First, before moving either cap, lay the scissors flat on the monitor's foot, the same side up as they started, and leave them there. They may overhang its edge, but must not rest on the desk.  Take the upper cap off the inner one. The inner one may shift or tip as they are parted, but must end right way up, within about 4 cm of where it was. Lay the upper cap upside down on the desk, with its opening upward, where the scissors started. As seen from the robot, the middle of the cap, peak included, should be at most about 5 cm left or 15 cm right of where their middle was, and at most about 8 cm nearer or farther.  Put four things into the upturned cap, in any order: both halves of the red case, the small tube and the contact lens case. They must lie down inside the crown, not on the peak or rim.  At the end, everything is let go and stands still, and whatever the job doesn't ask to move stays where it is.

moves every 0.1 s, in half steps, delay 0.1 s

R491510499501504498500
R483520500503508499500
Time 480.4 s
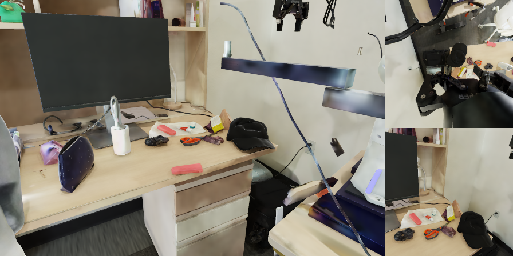C522 R594502493499600498410498457087e641436384

R464542499507516497500
R448562498509524497500
R453560494509522497500
R451566493509524497500
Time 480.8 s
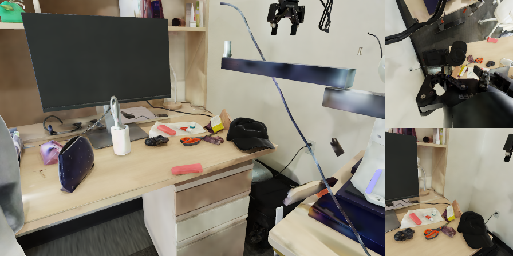C522 R589506494499600500407499463087e640436385

R452568496511526495500
R446574497513528495500
R461558497511522495500
R459560496511522495500
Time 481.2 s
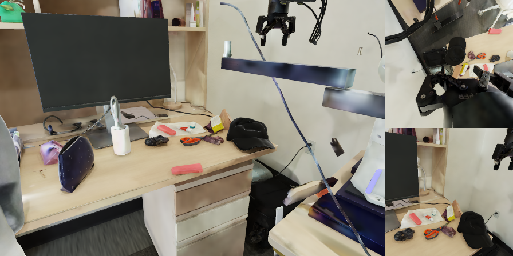C522 R580516493501600505403502475087e638435386

R456562496511526495500
R449570496513530495500
R461558497511522495500
R458562498511522495500
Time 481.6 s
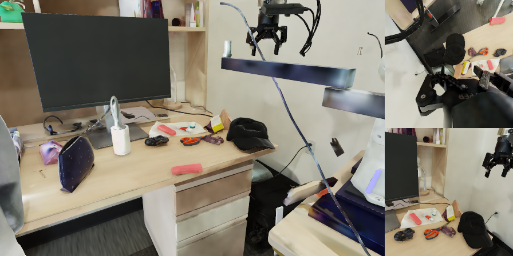C522 R573524493503600509401505486087e635435388

R457562499511524495500
R448570498512528496500
R460556499509522497500
R456560496509524497500
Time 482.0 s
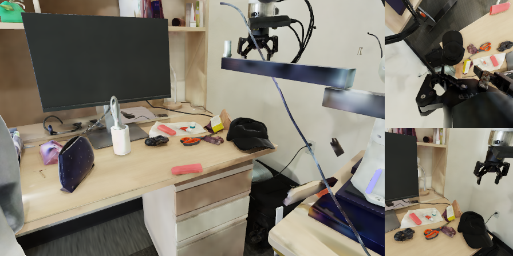C522 R565533492506599513400507498087e631435391

R454562500512526496500
R447570500513528495500
R458558498509522497500
R455562498509522497500
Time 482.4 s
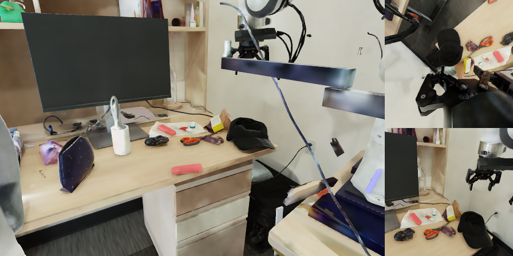C522 R558542492510598517401508510087e626436396

R453562501509526497500
R443568502512528496500
R452552503509522497500
R446556504509522497500
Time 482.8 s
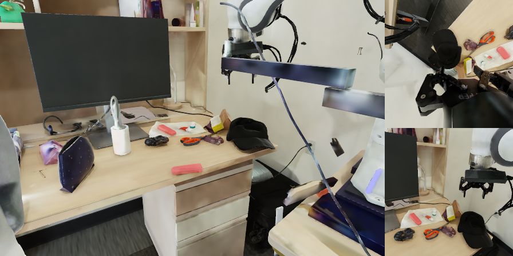C522 R552551491513597520403509522087e620437402

R444558507509526497500
R437566507512528496500
R447554507509522497500
R442558506509522497500
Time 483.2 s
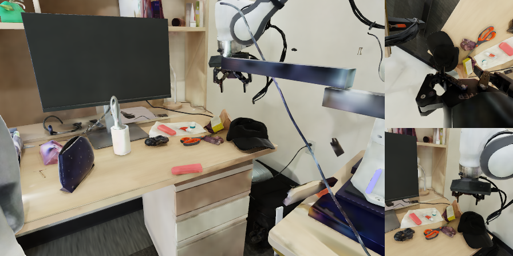C522 R545560490518596523406509534087e614440409

R439562507509524497500
R434568508512528496500
R448554505509522497500
R445556506508524496500
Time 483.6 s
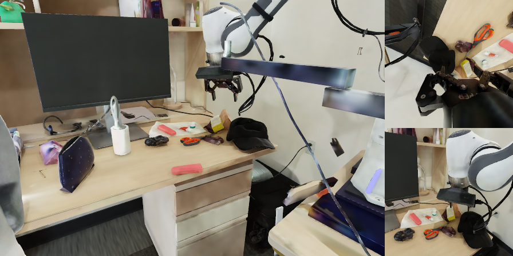C522 R536569490521595525411508545087e607444416

R444556507509526494500
R438562508510530492500
R453548509508524491500
R450552509510524490500
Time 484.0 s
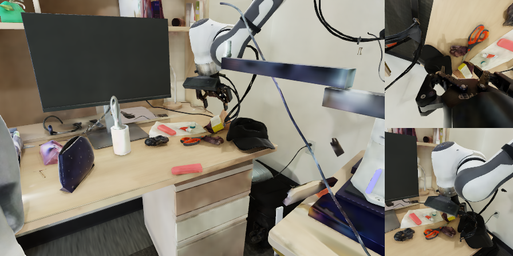C522 R528577489523594526417506555087e598450421

R446552511511526491500
R436556512514528490500
R452544510511522491500
R447548510511522491500
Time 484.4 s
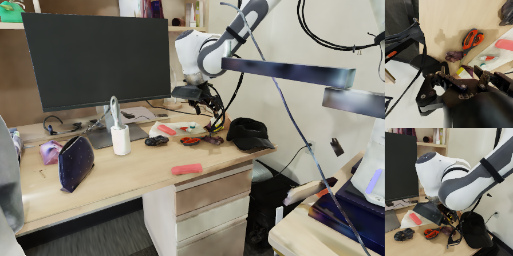C522 R519585489528592527423505564087e590457425

R443550512511524491500
R439552511511526491500
R449544511511522491500
R454542510508520491500
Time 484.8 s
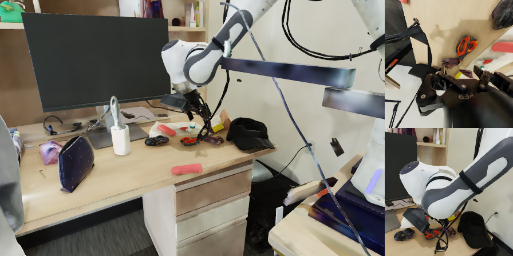C522 R511592488532591527431503572087e581466428

R460536509508518491500
R464530509507518493500
R469526506507516493500
R476522503505514493500
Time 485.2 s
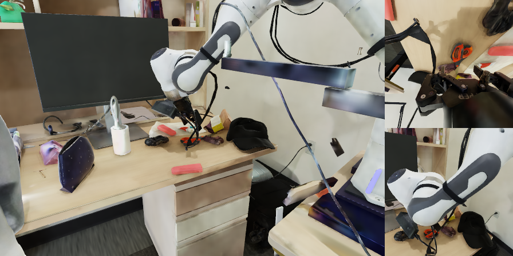C522 R504597489535589528436501577087e575475429

R483518503503512492500
R487516501502510494500
R488514499502510494500
R490514498502510494500
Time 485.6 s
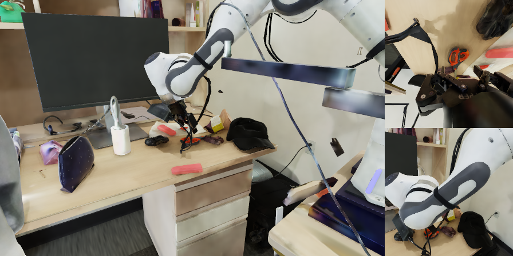C522 R501600490537588528439500579087e571480429

R490514498502512494500
R492512497502510494500
R498508496501508496500
R502504497501506496500
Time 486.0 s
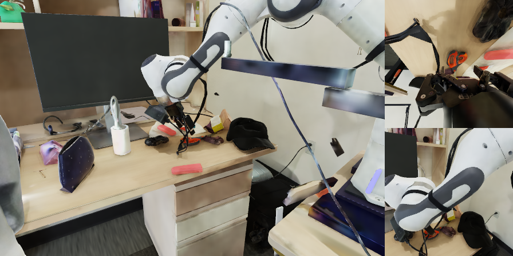C522 R499601490538588528441499581087e569483429

R507502497499506494500
R508500496499506494500
R508500496499506494500
R505502496
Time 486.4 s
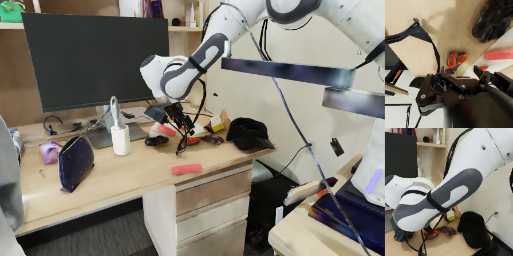C522 R499601490539588528442500582087e569484429

R502502497
hold
hold
hold
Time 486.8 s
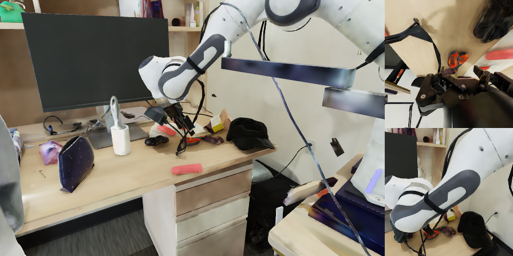C522 R499602489541587527443501582087e568485428

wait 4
R500506500
R499512502
R498526503
R495536504
R494532505
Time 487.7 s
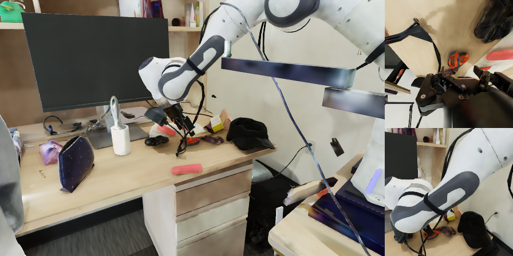C522 R499603489541587527444501583087e568486428

R491534506
R488532506
R488530506
R488526506
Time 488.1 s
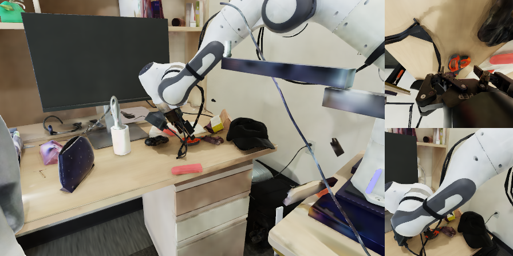C522 R500607489542587526444502583087e567489429

R489524505
R488524504
R488524504502496504500
R487522505502496504500
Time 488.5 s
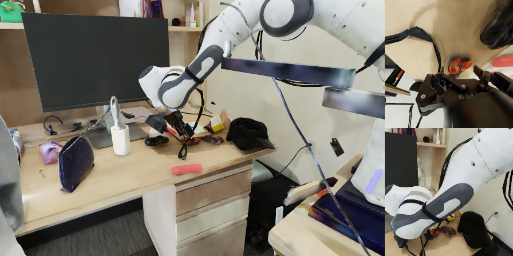C522 R500610489543587526444503583087e566492429

R487522505503496507500
R487516508503498507500
R488512506503498507500
R490508508502498504500
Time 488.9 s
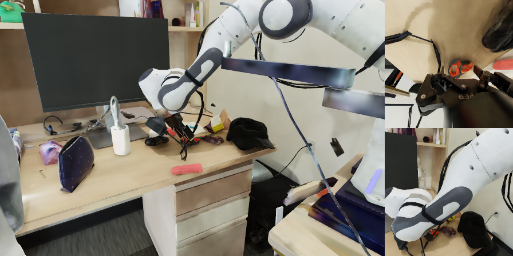C522 R500612489543587526444503583087e565493429

R488508506502498504500
R489508505502498504500
R489508505
R491506503
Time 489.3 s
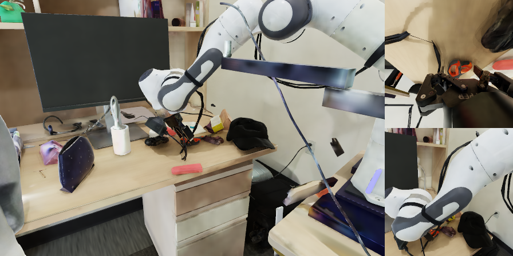C522 R499613490542587526444502583087e565493429

R493504503
R496502502
hold
hold
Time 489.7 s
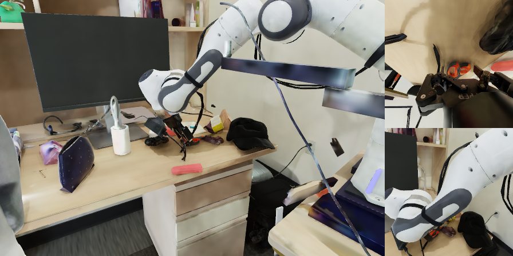C522 R498613490541587527443501582087e565494429

hold
hold
R502498501500498500460
R502498501500498500460
R502498501500500500460
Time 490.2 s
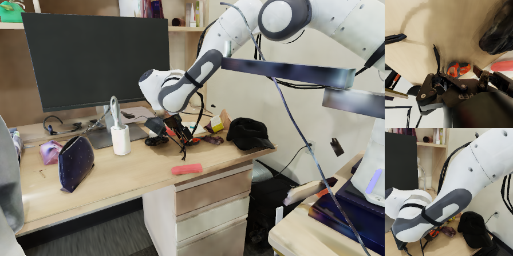C522 R498613490541587527443501582080e565494429

R502498501500500500460
R502498501500500500460
R502498501500500500460
R502498501500500500460
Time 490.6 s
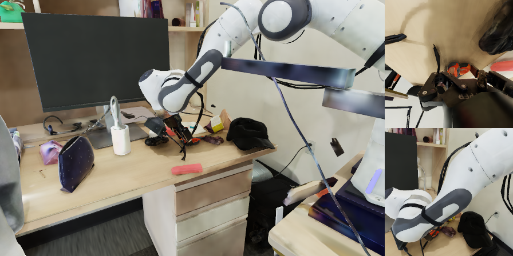C522 R498613490541587527443501582072e565494429

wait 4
R499496497
R496492495
R490482493
R484470489
R477448487
R476430486
R481420485
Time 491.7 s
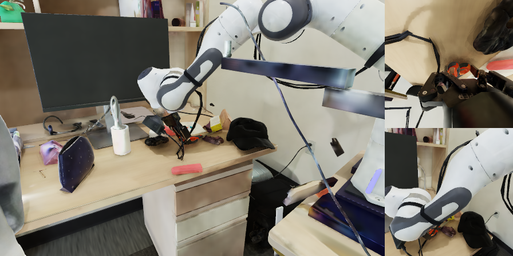C522 R495611490539588528443499582072e565493428

R489416485
R496430485496500495490
R500446483493500495490
R505466482492500494490
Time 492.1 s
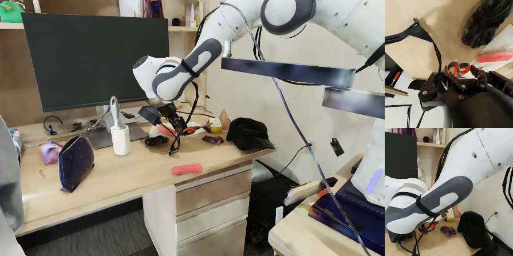C522 R492601491538587531443496582072e565490427

R508480481492500494490
R509488480492500494490
R509490480492500494490
R509490480492500494490
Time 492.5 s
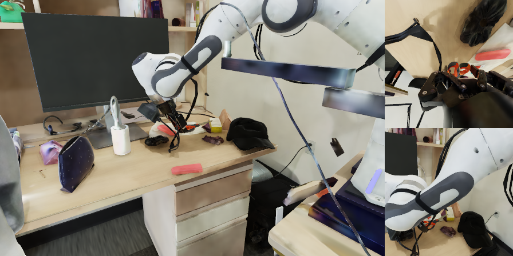C522 R492599491538587531443496582072e566489427

R509490480492500494490
R504488483493500495490
R501490488
R499492494
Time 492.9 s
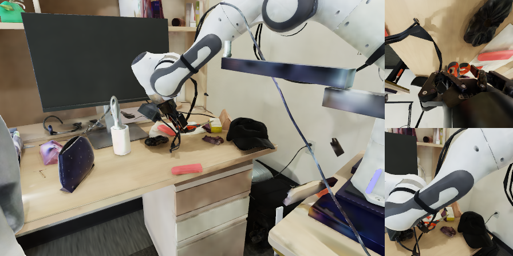C522 R493598489540587528442500582072e566488426

hold
hold
hold
R501504503
